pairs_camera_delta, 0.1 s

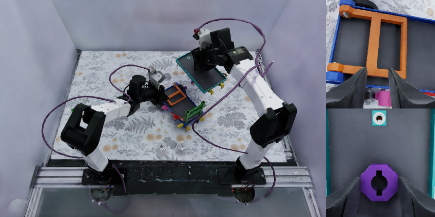R 159 -191 892, -39 -21 90, 84 -49 25, 42. L 10 -64 988, 77 -25 58, 60 58 -55, 24. Camera 937, -1 -50 -86

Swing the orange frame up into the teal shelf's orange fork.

R: position x=+0 y=+10 z=+15 rotation rx=-3.9 ry=+0.3 rz=-1.9 grip=-42 | L: position x=+13 y=-9 z=+6 rotation rx=+4.9 ry=-2.9 rz=+2.7 grip=+1
